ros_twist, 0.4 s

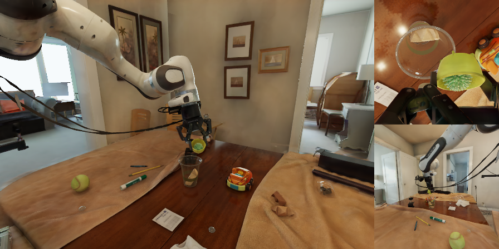R 671 30 172, 5 -28 -96, 87 -46 17, 59. Camera 192 -445 445, 64 72 -27, 75 -66 -1

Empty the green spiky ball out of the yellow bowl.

twist: {linear: {x: 0.007, y: -0.116, z: 0.001}, angular: {x: 0.18, y: -0.10, z: -0.17}}
gripper: {position: 0.019}
